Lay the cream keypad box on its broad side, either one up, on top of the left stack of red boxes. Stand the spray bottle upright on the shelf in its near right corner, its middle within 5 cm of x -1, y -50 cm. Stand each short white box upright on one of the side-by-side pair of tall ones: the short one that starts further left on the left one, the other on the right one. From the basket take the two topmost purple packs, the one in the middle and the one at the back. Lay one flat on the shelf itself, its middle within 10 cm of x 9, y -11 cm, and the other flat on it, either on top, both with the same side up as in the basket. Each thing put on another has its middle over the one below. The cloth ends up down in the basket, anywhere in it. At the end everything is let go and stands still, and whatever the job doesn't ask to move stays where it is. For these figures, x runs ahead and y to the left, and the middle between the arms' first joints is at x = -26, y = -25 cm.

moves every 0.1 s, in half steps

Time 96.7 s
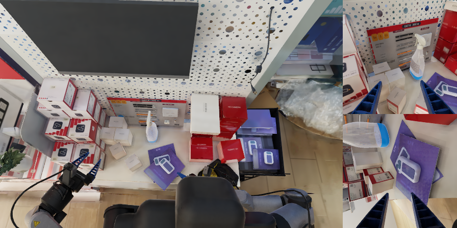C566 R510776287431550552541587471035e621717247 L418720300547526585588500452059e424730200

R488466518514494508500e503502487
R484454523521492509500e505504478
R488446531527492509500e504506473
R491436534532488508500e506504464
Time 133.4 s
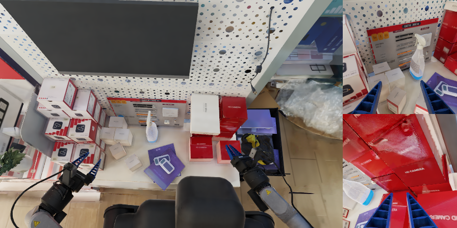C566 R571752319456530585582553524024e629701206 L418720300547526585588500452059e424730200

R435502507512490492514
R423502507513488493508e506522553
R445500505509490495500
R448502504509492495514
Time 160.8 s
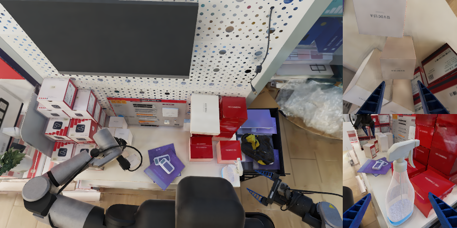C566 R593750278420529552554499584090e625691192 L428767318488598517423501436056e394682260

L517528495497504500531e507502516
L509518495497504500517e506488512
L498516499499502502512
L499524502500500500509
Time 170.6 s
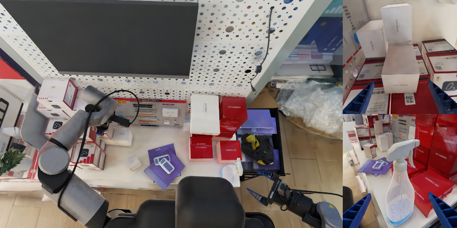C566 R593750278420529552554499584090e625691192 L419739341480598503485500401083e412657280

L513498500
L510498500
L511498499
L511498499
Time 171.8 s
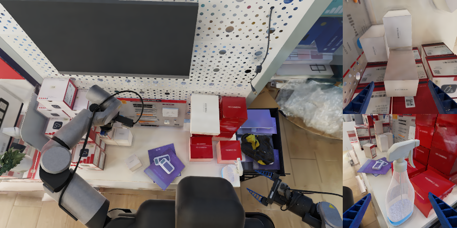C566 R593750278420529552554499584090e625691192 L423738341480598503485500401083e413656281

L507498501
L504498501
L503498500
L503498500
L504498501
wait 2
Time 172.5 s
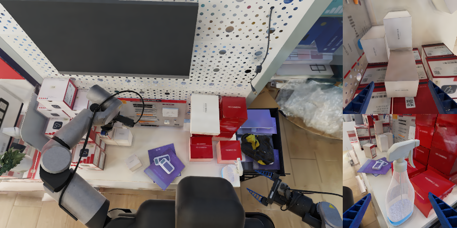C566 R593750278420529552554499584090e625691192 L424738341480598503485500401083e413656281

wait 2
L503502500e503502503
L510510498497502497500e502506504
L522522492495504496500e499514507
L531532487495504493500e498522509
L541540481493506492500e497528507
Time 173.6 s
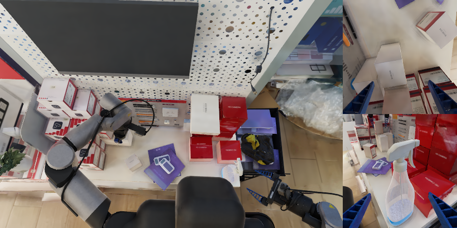C566 R593750278420529552554499584090e625691192 L442753333494600495477494403083e412668284

L575558455490506477500e489560501
L579556450492504475500e487566494
L577550446490500474500e485570490
L577544446490498471500e485574483
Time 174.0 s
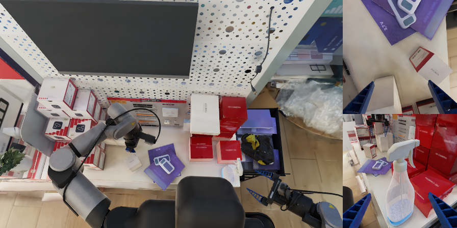C566 R593750278420529552554499584090e625691192 L458763323512599488474492404083e410681283

L571536450493494471500e482574475
L566528450493492471500e481574467
L558520454495488471500e480574458
L547514458495482471500e479572447
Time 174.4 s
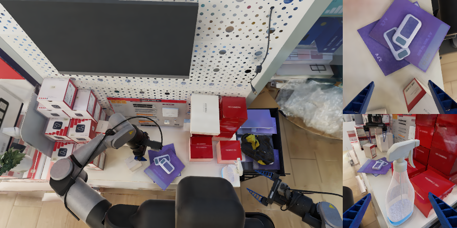C566 R593750278420529552554499584090e625691192 L471767314533593486479493402083e406696276

L533508465497478472500e478568438
L519502474497476475500e480562432
L506498479500472477500e481556425
L490496484501468480500e481548418
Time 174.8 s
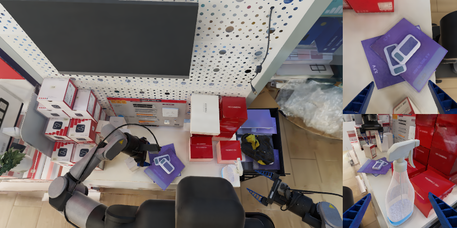C566 R593750278420529552554499584090e625691192 L475767309551586494496495400083e402708262

L476496486500466484500e484540415
L462496490502466488500e488532413
L453496491502466491500e489524412
L443498490501464496500e492516414
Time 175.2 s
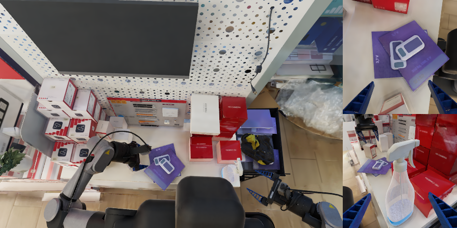C566 R593750278420529552554499584090e625691192 L467766307558581508520495402083e399714244

L438498488503466500500e495510414
L433498484502468501500e497502418
L433498484503470503500e499496425
L434498483502474504500e501494432
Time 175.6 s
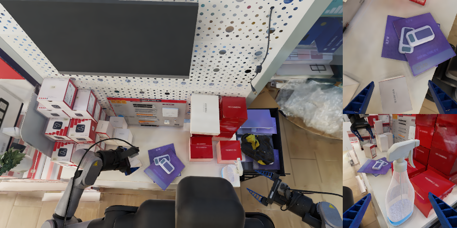C566 R593750278420529552554499584090e625691192 L453765305554581522541497409083e399715229

L440496482501476506500e502492443
L447496483501480506500e503490451
L459498485501484506500e503490461
L470500489501488506500e501492473
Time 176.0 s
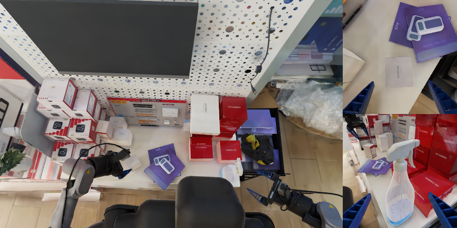C566 R593750278420529552554499584090e625691192 L444764301547583529553499415083e399714220

L482500493500494503500e501496486
L491500498e499498494
hold
hold
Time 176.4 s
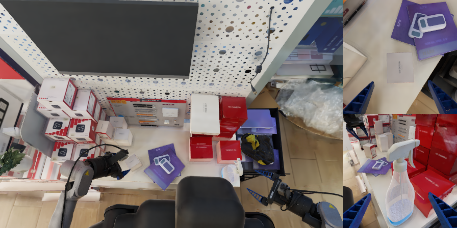C566 R593750278420529552554499584090e625691192 L442764301546584530554500416083e399713218

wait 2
L505510504
L511518509
L515524510e487480510
L514518508500498500500e484472507
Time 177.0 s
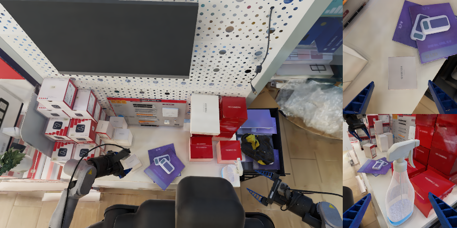C566 R593750278420529552554499584090e625691192 L444767303546583531555501417083e399712219

L510522500
L513524503
L517526508
L517524508e498502512
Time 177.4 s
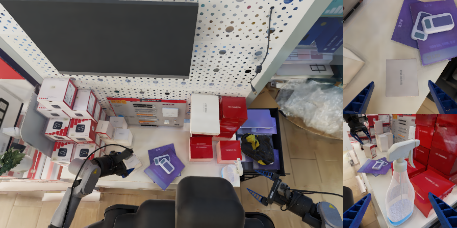C566 R593750278420529552554499584090e625691192 L446772304545584531555500417083e398712221

L515522507e498500512
L512524507
L514526508
L515522507
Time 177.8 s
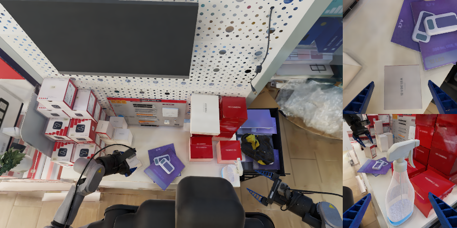C566 R593750278420529552554499584090e625691192 L448777306545584530555500417083e399713224

L515522507
L515522507
L513520506
L512518504
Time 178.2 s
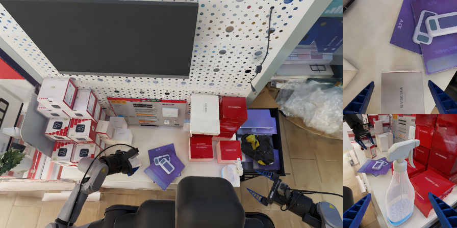C566 R593750278420529552554499584091e625691192 L451781307545584530555500417083e400716225

L509512505
L506506502498500499460
L503502500500500500460
L504500498500500500460
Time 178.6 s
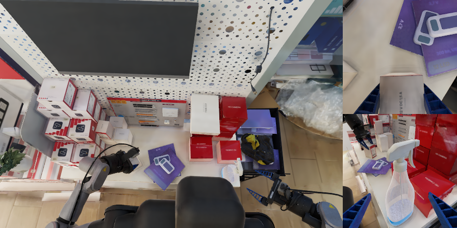C566 R593750278420529552554499584091e625691192 L451782308545584530555500417053e400717226

L504500498500500500460
L503502500500500500460
L501500498500500500460
L501500498500500500460
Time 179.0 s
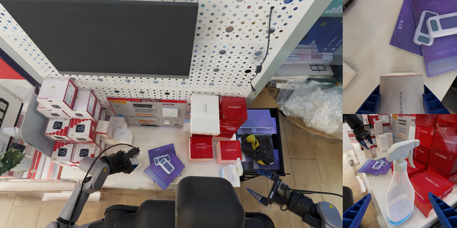C566 R593750278420529552554499584091e625691192 L451782308545584530555500417052e400717226

L503488500
L502476501
L496470505
L495470506
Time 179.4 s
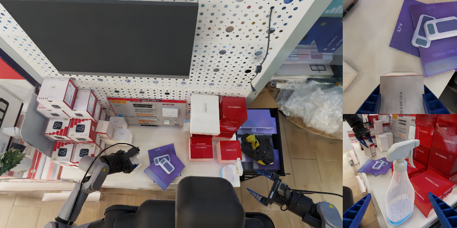C566 R593750278420529552554499584091e625691192 L452778308546584530555500417052e399716226

L498470506
L498470506
L498480506
L496492505
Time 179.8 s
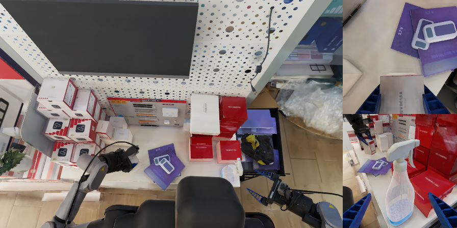C566 R593750278420529552554499584091e625691192 L452774308545584530555500417052e398714227

L497496503
L497496503
L497498503
L497498503
L497498500
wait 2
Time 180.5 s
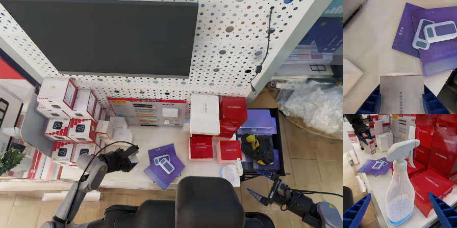C566 R593750278420529552554499584091e625691192 L452773308545584530555500417052e398714227

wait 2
L500488503
L498478509
L497472513
L497472513
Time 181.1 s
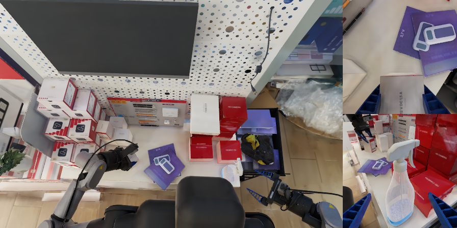C566 R593750278420529552554499584091e625691192 L451769310545584530555500417052e397712229

L498476509e487476513
L498476509e484472513
L497476510
L497472513500502500490
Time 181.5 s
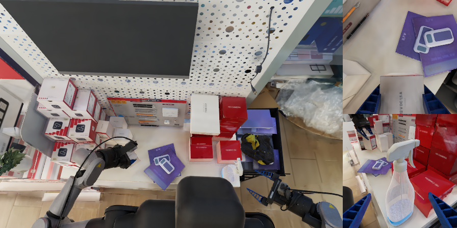C566 R593750278420529552554499584091e625691192 L451764311546584530555500416051e395707232

L496472512
L496472512
L497480510e490474510
L497480510e488470508
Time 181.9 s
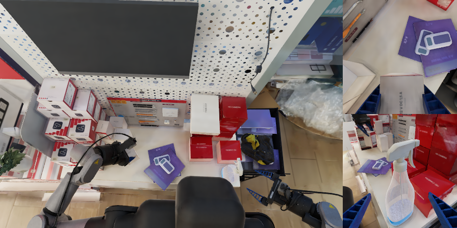C566 R593750278420529552554499584091e625691192 L450759313546584530554500416051e393704234

L497478507
L497474510
L496472512
L496472512
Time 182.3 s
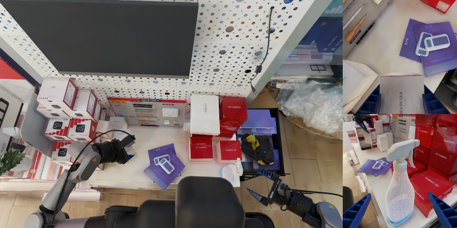C566 R593750278420529552554499584091e625691192 L450754315546584529554500416051e392700236

L497480510501502498490e492470509
L496480512e491466511
L493480512
L496476515
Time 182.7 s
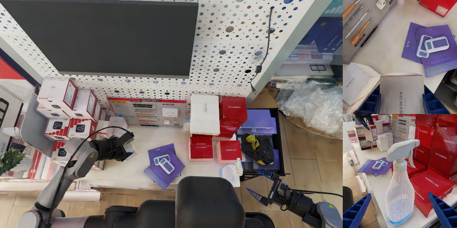C566 R593750278420529552554499584091e625691192 L449749317547584529553500415051e391695239

L496474515
L496472515
L496480512e497472510
L493488518e497472513
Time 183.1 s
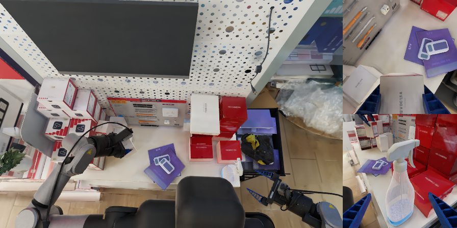C566 R593750278420529552554499584091e625691192 L449745320547583529553500415051e390691241

L488496521499502502490
L489494527
L490492528
L490492528
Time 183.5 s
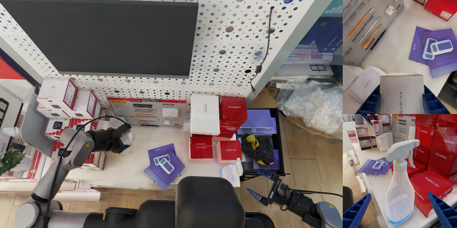C566 R593750278420529552554499584091e625691192 L447743325547584529552500415051e391689246

L493494518
L492498519
L491502524e502486520
L490500528500502500490e502486522
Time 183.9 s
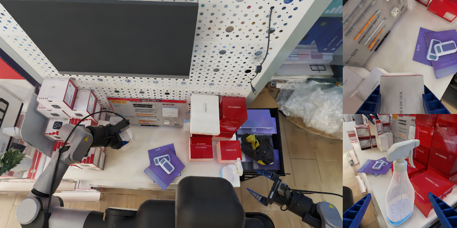C566 R593750278420529552554499584091e625691192 L445743329547584528552500415051e391688249

L487500528
L489500527
L494502521
L492502522
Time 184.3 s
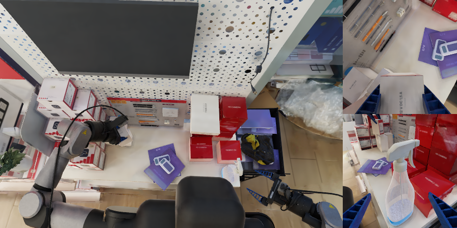C566 R593750278420529552554499584091e625691192 L443743334547584528551500414051e392688254

L488504524
L489504527e506494521
L489506527e506490521
L487504526
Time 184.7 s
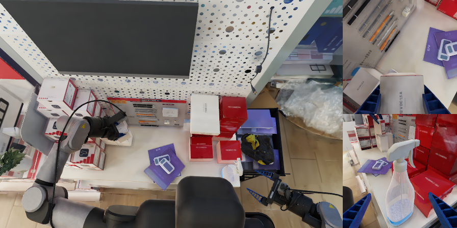C566 R593750278420529552554499584091e625691192 L440744339547584528551500414051e394688258

L489510520
L492518517
L493518512
L498518506
